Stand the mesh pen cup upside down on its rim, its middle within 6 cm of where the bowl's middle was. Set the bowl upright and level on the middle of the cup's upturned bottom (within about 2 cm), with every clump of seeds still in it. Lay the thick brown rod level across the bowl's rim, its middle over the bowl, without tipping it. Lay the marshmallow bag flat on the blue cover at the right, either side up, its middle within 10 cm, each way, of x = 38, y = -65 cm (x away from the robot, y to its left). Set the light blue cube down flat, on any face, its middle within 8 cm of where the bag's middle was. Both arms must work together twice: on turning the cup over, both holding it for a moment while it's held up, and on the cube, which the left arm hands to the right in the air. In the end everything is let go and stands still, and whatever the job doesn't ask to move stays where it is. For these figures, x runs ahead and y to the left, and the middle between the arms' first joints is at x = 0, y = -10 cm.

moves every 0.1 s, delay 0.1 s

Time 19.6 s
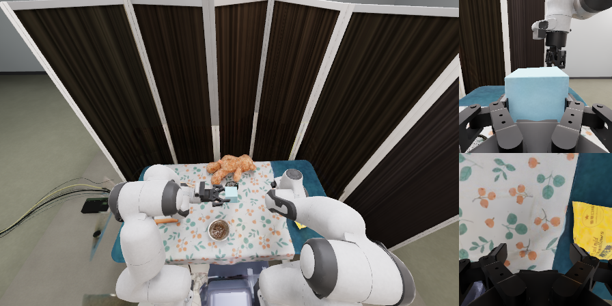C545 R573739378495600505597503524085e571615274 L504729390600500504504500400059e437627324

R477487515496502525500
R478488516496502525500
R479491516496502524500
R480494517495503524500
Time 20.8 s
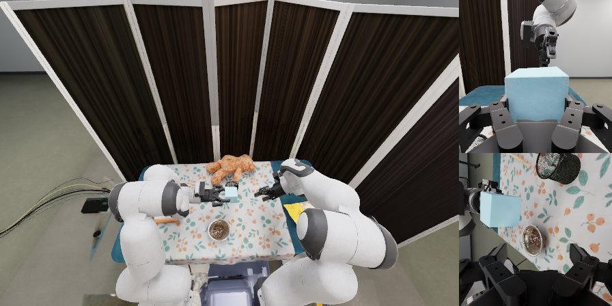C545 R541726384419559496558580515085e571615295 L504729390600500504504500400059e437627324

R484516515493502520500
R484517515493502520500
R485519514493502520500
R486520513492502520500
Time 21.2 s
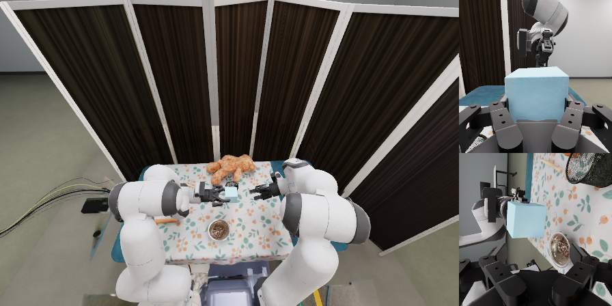C545 R533724386408538495537592511085e565618307 L504729390600500504504500400059e437627324

R494521510493501514500
R496522509493501512500
R497521508494501510500
R497518507494501510500
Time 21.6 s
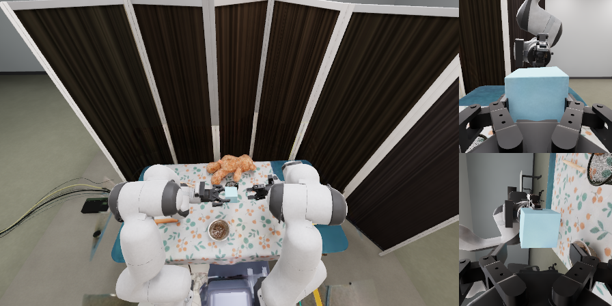C545 R526724389402519495518598508085e559623319 L504729390600500504504500400059e437627324

R498519505494500508500
R500519504494500507500
R501519504494500506500
R501519504494501506500
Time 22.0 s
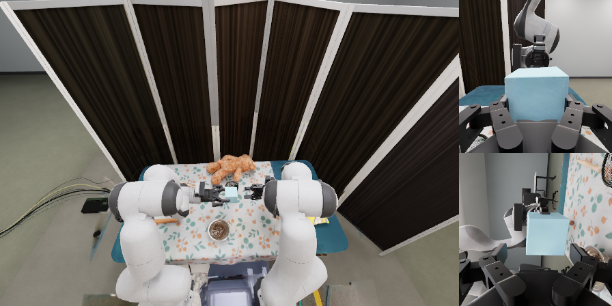C545 R522724390400507495507600506085e557626325 L504729390600500504504500400059e437627324

R503520503494501504500
R503520502494500503500
R504520501495500502500
R505519501495500501500
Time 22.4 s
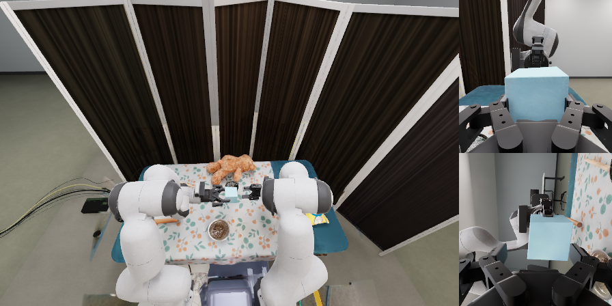C545 R520724390400500495500600504085e556629329 L504729390600500504504500400059e437627324

R507519501495500500500
R508519501495500499500
R509519501495500498500
R509519500495500498500
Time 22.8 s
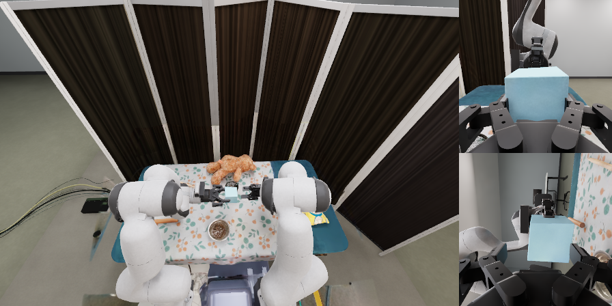C545 R520724391400498495498600504085e556630330 L504729390600500504504500400059e437627324

R508517500495500498500
R505513499496500498500
R502507499
hold
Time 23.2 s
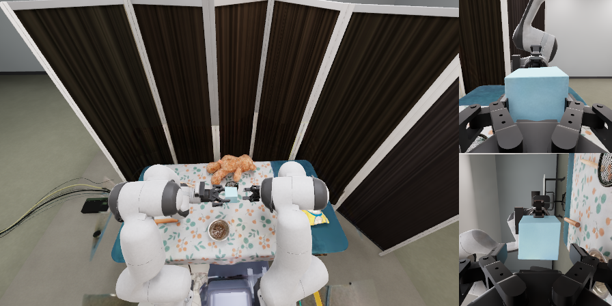C545 R522729391400499497499600501085e556632333 L504729390600500504504500400059e437627324

R499498499
R500497499
R500497498
R500497498
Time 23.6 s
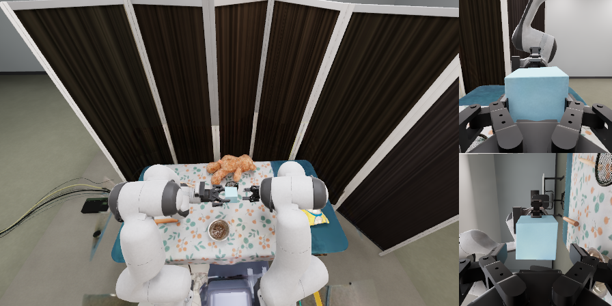C545 R522729391400500496500600500085e556632334 L504729390600500504504500400059e437627324

R500497498
R500497499
R500497499
R500497499
